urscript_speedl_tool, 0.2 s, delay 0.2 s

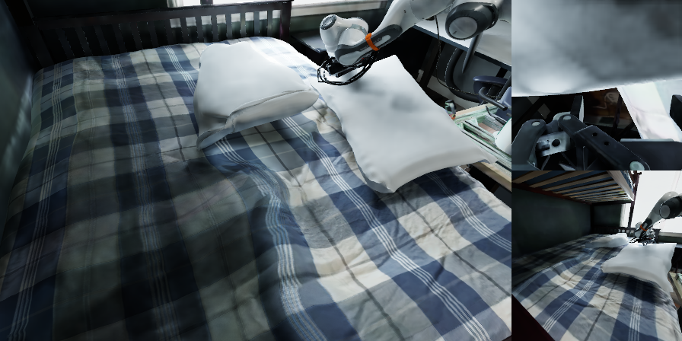R 447 614 1376, 48 79 39, -87 48 10, 83. Camera 749, 1 67 74, 100 -1 0

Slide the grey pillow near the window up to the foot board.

speedl(in_tool([0.081, -0.080, 0.009, 0.06, 0.09, 0.15]), a=5)
rq_move(12)
